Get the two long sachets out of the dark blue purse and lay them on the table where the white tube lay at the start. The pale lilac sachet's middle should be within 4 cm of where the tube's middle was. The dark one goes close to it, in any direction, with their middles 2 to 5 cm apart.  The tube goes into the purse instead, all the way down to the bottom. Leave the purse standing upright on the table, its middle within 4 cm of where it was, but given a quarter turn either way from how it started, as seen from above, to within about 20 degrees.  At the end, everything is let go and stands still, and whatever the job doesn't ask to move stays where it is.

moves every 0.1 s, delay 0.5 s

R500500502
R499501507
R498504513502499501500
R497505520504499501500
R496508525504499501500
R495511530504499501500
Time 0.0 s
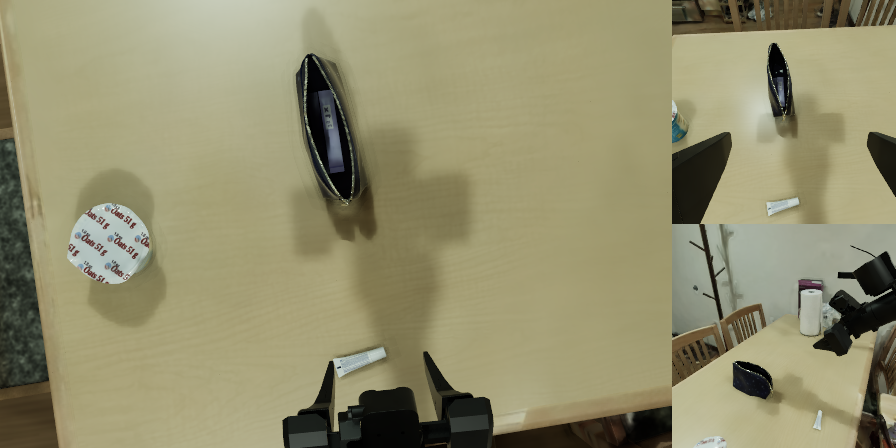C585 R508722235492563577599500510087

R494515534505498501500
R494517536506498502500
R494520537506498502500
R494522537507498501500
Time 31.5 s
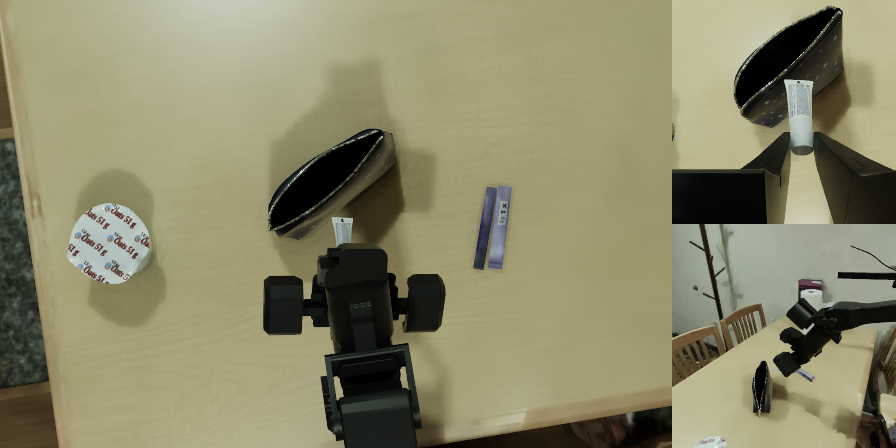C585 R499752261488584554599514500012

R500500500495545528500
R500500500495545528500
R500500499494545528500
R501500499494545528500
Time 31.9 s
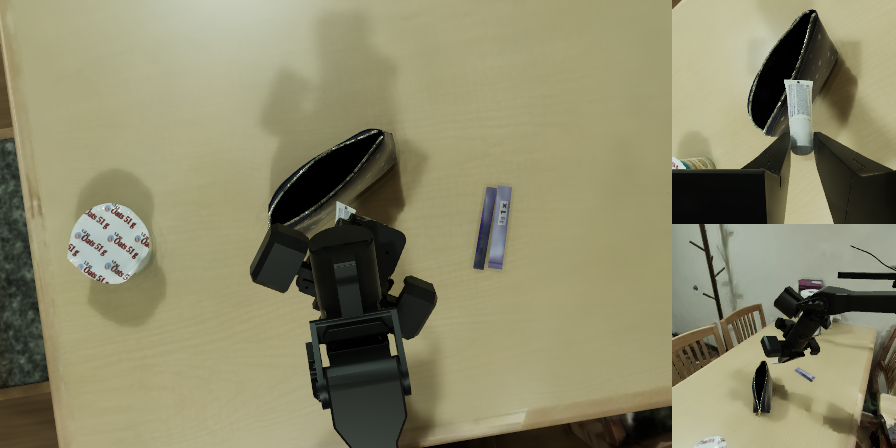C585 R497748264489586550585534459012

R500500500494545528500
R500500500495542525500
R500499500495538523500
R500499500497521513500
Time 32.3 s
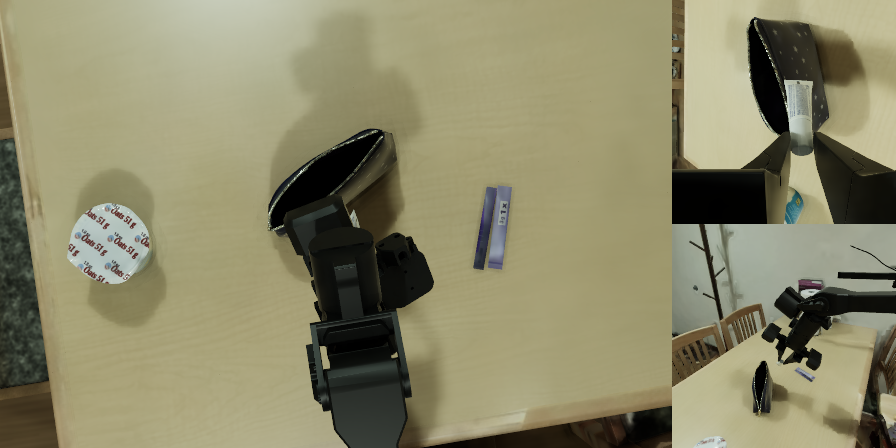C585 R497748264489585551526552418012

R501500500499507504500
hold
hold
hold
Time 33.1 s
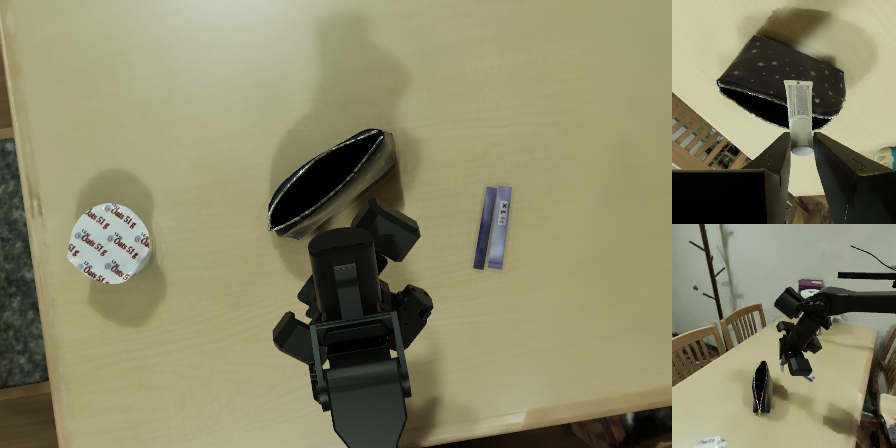C585 R497748264490586551445537426012

R485505532497520513500
R487507527498518511500
R491505517499511508500
R496503507499504503500
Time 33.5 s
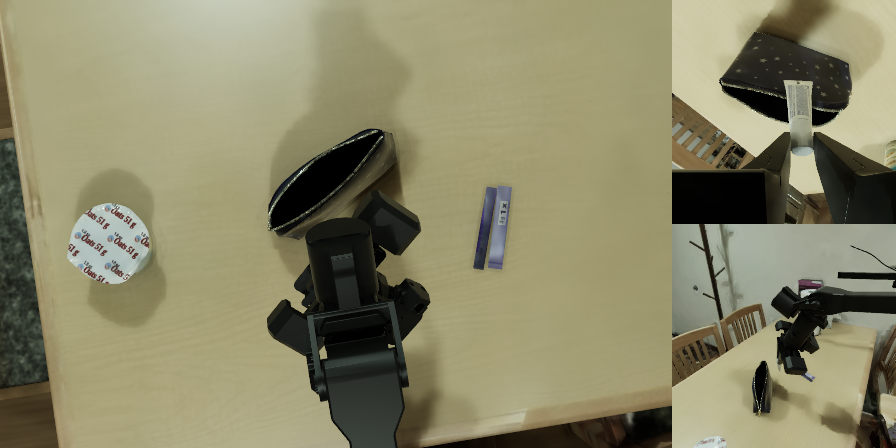C585 R496748268490585551437534430012

hold
hold
hold
hold
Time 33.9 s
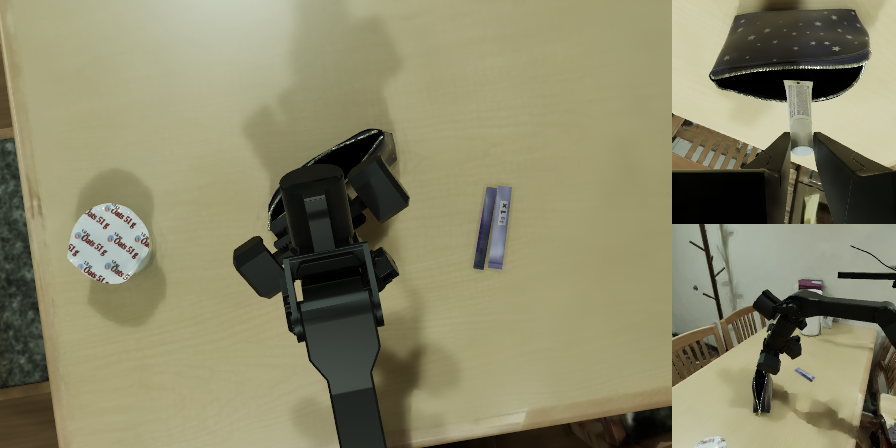C585 R490750279489585551417520448012

hold
R500514504498501497500
R501543512495503490500
R502569516492504483500
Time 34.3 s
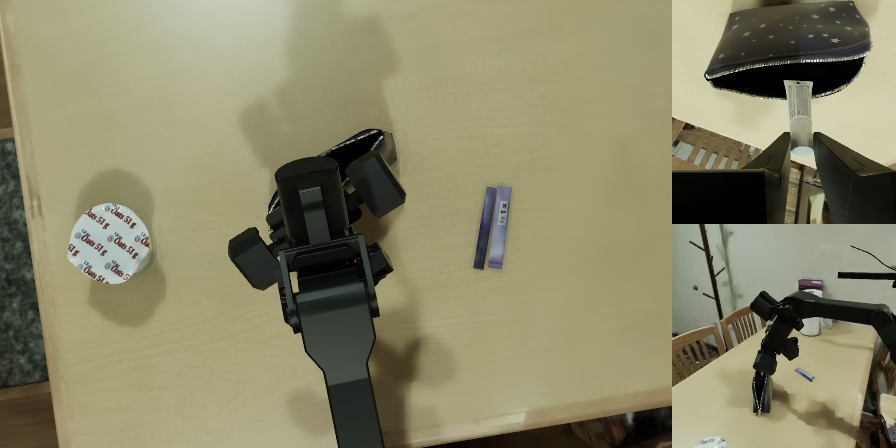C585 R489751280489586550416519449012

R501561512493503485500
R501528505496502493500
R501504502
R501497501
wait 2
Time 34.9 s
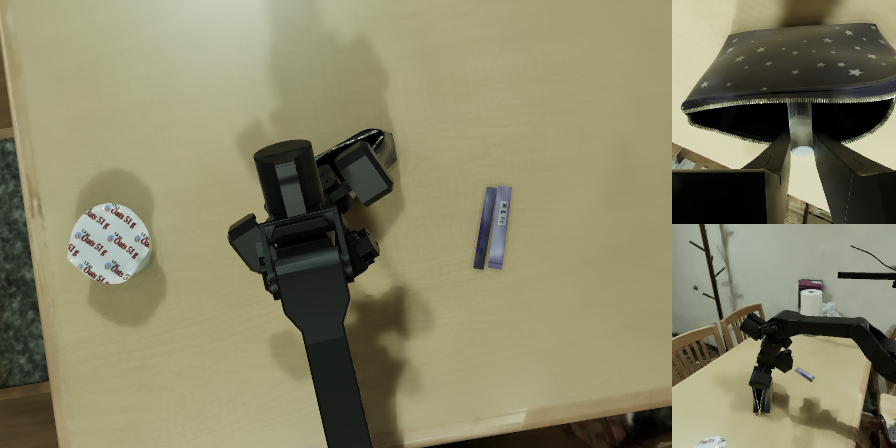C585 R490769284503590544418528450012

hold
R500503500
R499504500
R500505501500500499500
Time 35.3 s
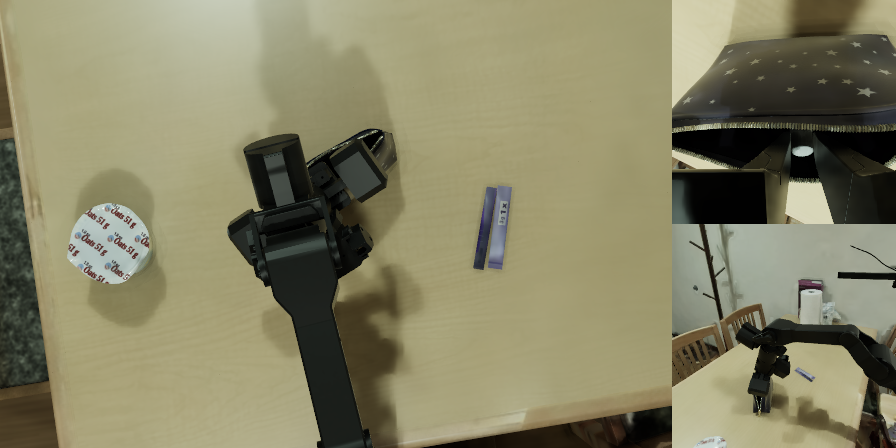C585 R490773285507590542419530450012

R500504501499500498500
R501504501
R500504500
R500505500500500499500
R500502500
hold
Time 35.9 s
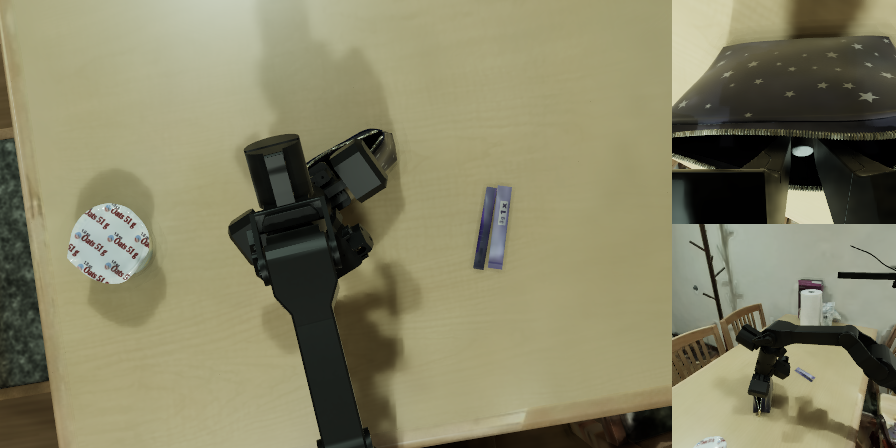C585 R490775285508591542419530450012

hold
hold
R500499500500500500514
R500498500500500500510
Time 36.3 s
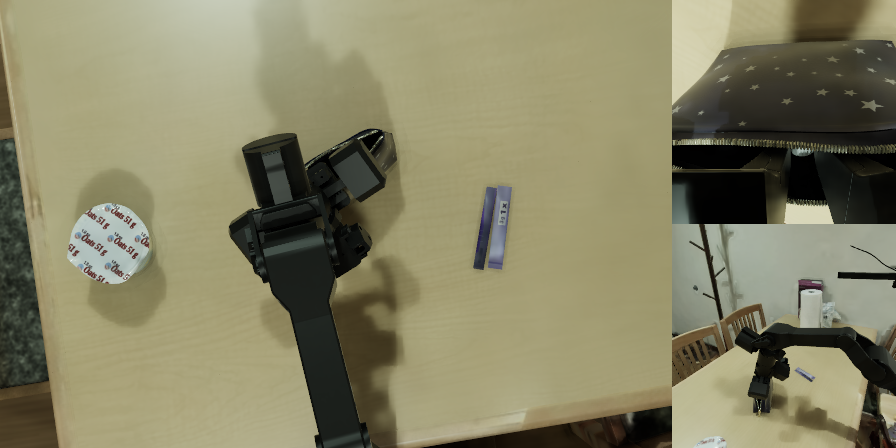C585 R490776285509591541419531450012

R500498500500500500506
R500499500
R499485498501499504500
R499470496503498508500
R499460493505497510500
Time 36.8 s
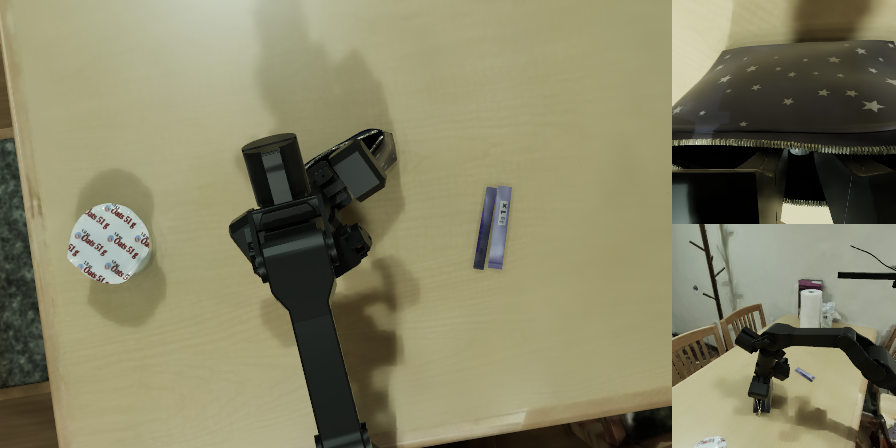C585 R490776286510591541419531450020

R500459491505496509500
R502464480503492503500
R505468471501489497500
R503483479501479489500
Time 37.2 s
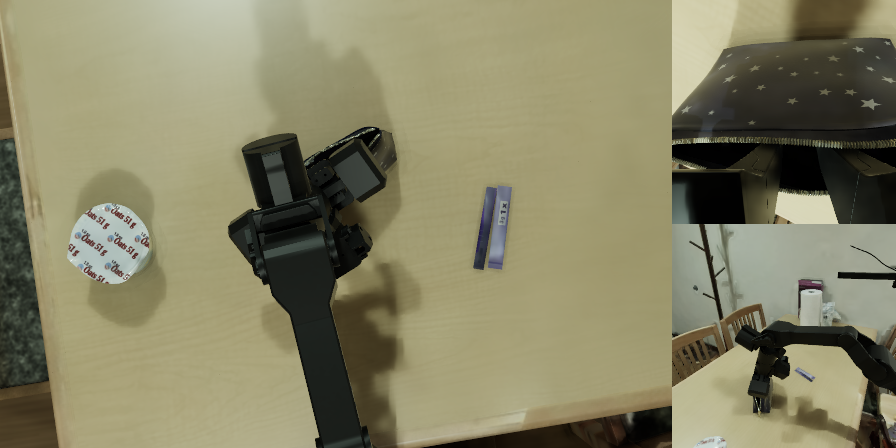C585 R490772285506590542419529450021

R501495493502471484500
R500501500502461478500
R500501500502456475500
R500500500503453474500
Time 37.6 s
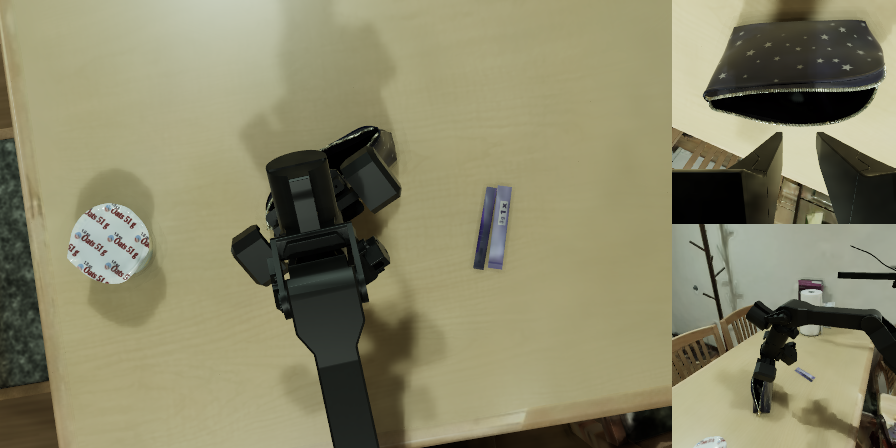C585 R491756280495588547420525445021

R500501500503453474500
R500501500503453474500
R500500500503453474500
R500500500503453474531
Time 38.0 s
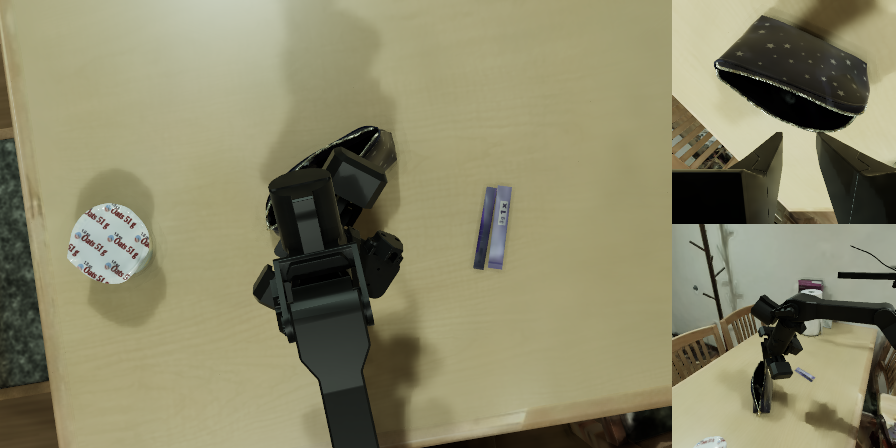C585 R491753276494588547459541418021

R500500500503453474531
R500501500502457476518
R500500500502460478500
R500500500501478488500
